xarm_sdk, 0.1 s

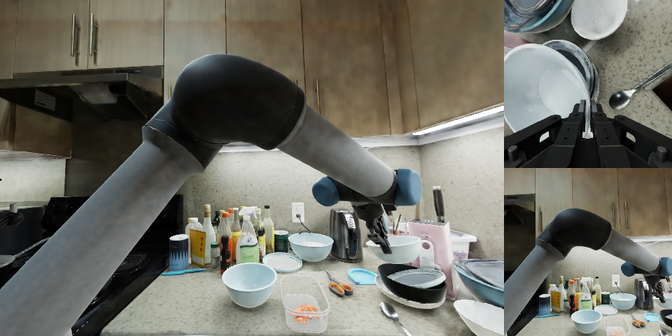R 764 -280 188, 26 -31 -92, -93 17 -32, 5. Camera 62 -241 398, 85 53 7, 53 -85 -3
arm.set_servo_cartesian([763.6, -280.1, 188.4, -160.9, -14.3, -105.1])
arm.set_gripper_position(54)

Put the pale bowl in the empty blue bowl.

arm.set_servo_cartesian([760.9, -279.1, 194.3, -160.7, -14.0, -105.2])
arm.set_gripper_position(4)
